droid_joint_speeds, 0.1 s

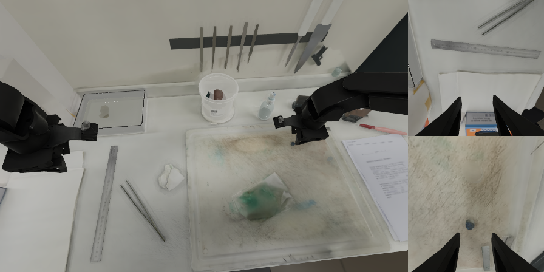R joints -70 49 106 -86 -48 38 49, 503 -282 43, 1 -2 -100, 100 0 1, 39. L joints 59 -75 -78 120 66 -31 -81, 377 325 178, -1 8 -100, -98 -21 0, 40. Torso joints 45. Base. Camera 219 27 543, 51 -2 -86, -2 -100 1

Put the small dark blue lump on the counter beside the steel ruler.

[0.00, 0.00, 0.00, 0.00, 0.00, 0.00, 0.00, 0.60, 0.00, 0.00, 0.00, 0.00, 0.00, 0.00, 0.00, 0.58, 0.000, 0.000, 0.000, 0.00]
